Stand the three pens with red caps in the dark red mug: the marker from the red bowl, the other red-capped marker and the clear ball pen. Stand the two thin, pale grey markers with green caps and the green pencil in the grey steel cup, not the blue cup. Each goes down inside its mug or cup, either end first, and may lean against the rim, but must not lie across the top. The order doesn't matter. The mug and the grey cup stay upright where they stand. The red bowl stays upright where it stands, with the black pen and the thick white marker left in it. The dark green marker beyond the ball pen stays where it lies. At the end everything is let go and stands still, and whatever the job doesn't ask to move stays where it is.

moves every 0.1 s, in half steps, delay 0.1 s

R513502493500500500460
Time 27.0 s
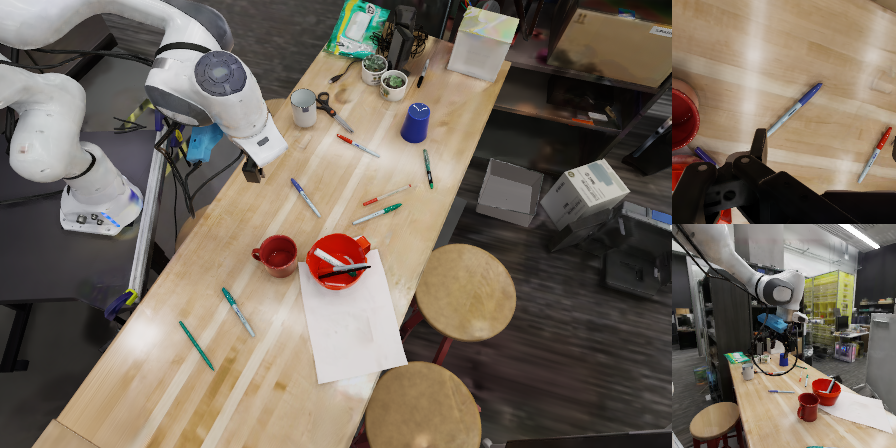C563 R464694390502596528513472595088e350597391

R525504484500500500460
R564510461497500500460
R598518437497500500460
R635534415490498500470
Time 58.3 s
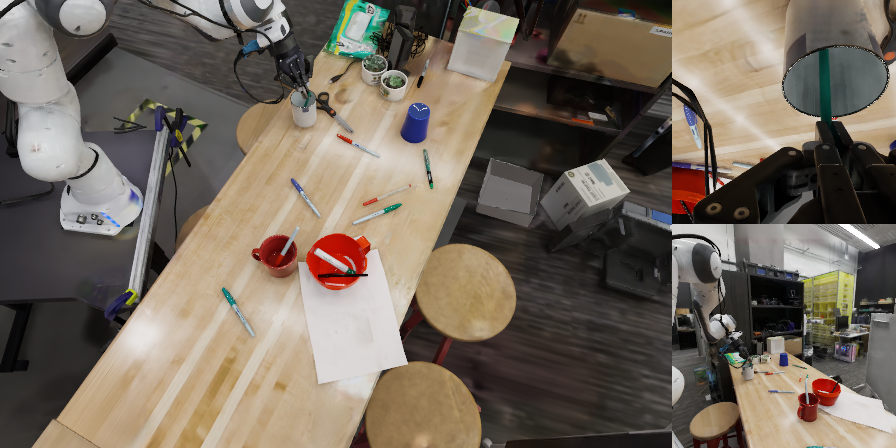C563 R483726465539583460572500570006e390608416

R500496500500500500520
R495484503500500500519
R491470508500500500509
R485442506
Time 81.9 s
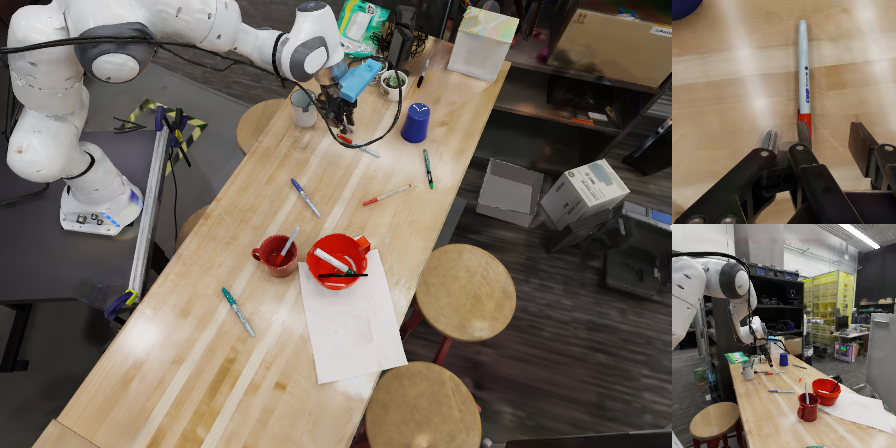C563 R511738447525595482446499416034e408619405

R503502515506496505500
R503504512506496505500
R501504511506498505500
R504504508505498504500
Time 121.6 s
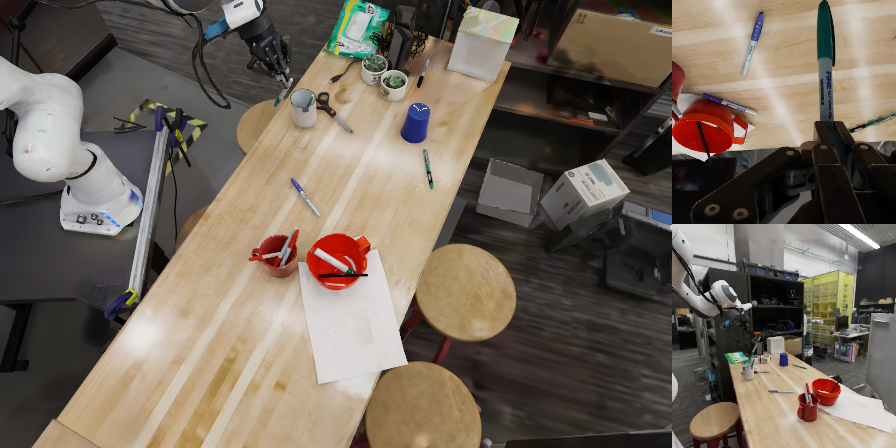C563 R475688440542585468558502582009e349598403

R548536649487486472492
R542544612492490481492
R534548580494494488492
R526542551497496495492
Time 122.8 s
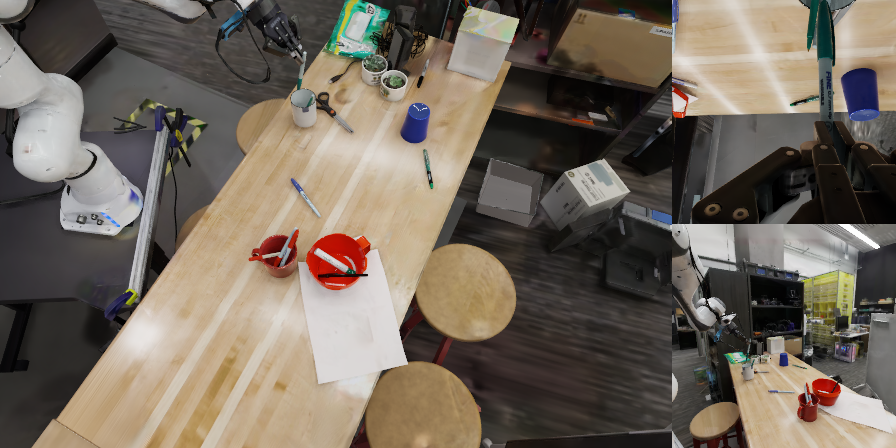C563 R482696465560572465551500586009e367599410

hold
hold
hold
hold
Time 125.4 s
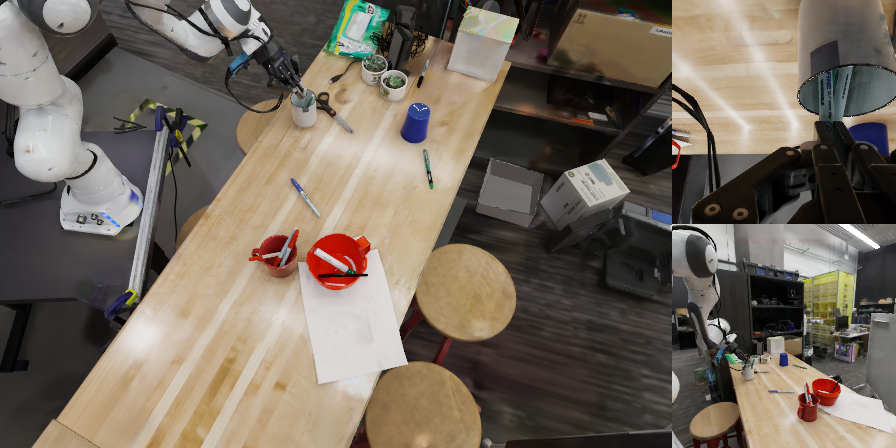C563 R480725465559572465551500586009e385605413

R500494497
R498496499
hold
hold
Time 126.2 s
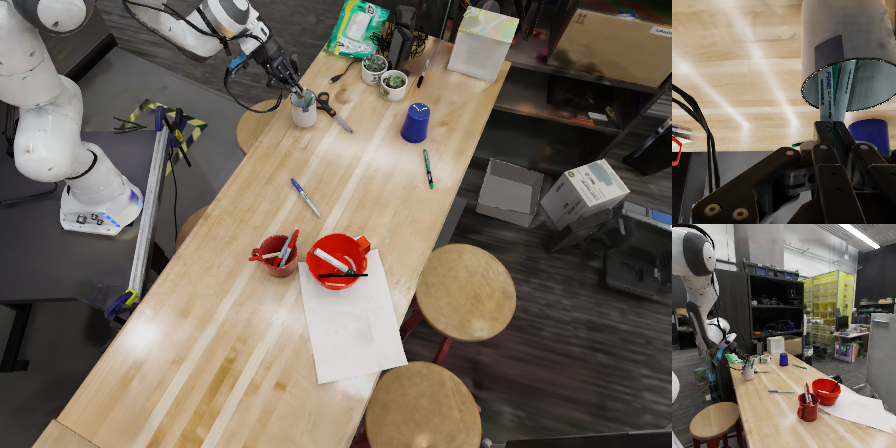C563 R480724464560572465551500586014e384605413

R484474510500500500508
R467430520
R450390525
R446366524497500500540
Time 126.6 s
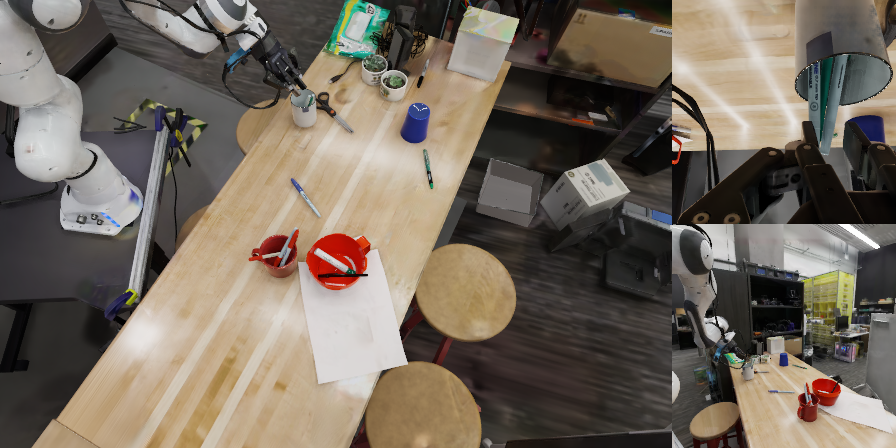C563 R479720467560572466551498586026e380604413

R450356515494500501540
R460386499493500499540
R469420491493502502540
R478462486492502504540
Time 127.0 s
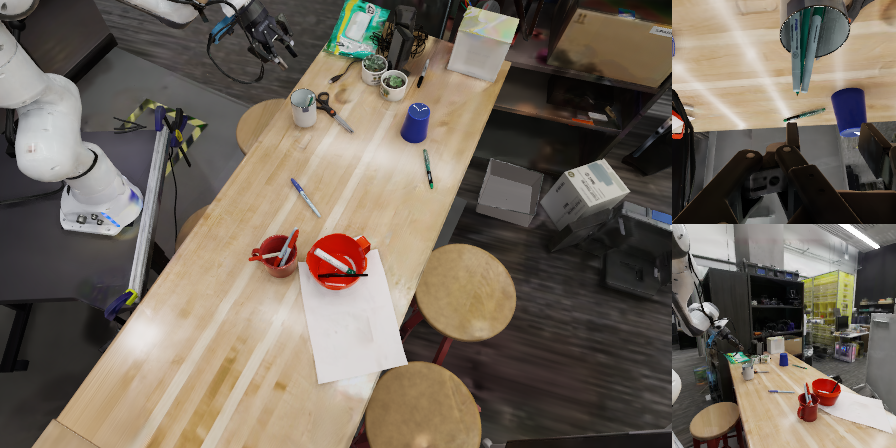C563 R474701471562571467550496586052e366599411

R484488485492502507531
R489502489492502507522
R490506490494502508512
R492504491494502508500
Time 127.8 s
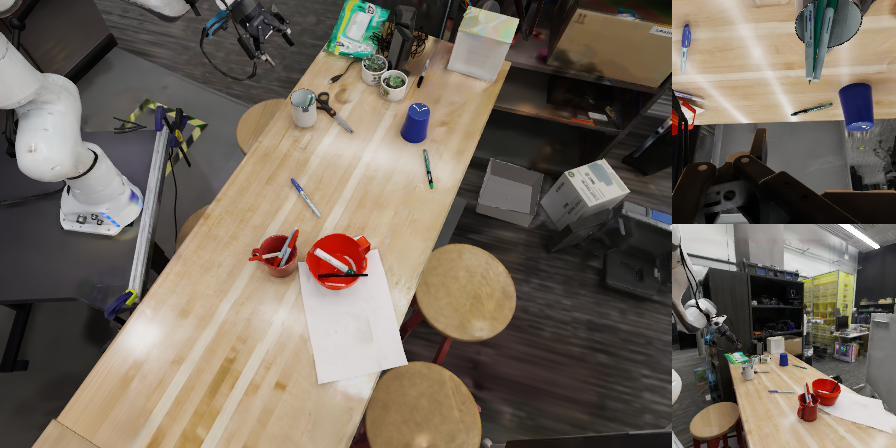C563 R471698469561571465551499586088e362599410

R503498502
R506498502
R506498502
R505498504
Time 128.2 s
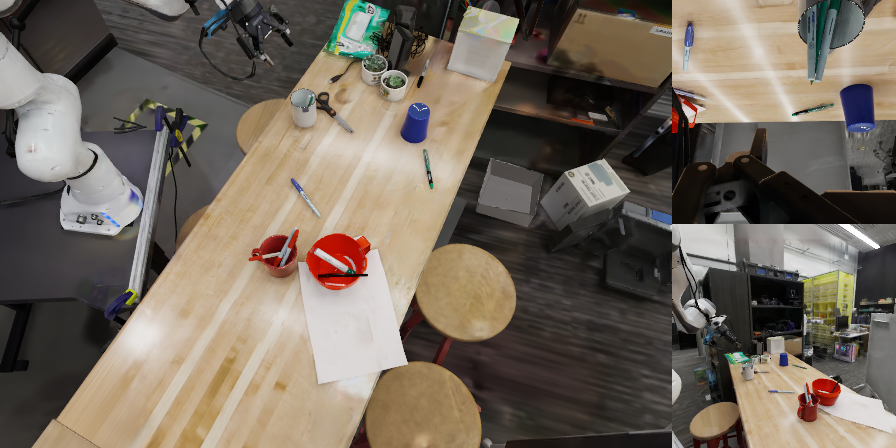C563 R471698469560571464551500586088e362599410

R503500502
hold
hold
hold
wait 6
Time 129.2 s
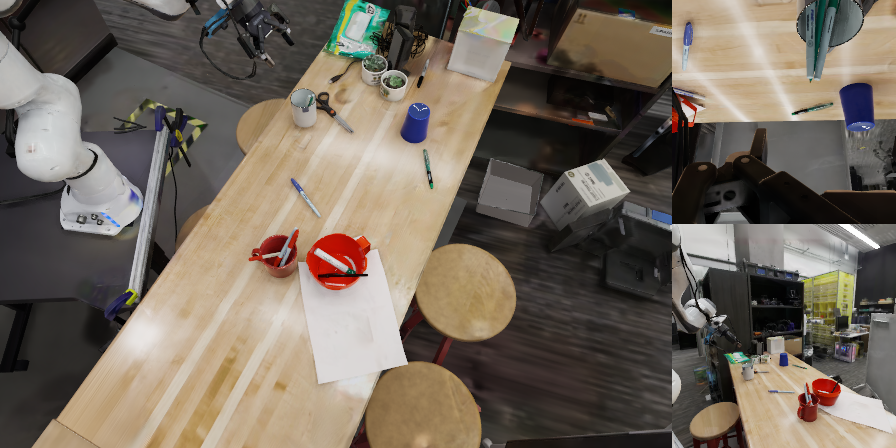C563 R471697469560571464551500586088e362599410

hold
hold
hold
hold
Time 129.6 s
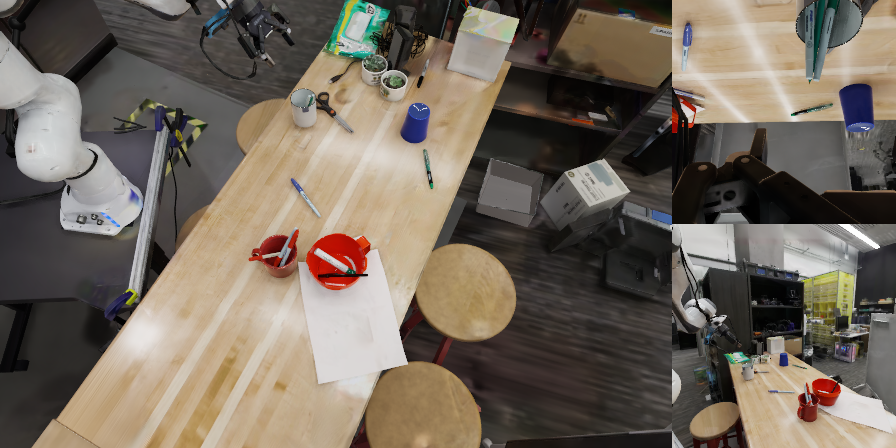C563 R471698470560571465551500586088e362599410

done
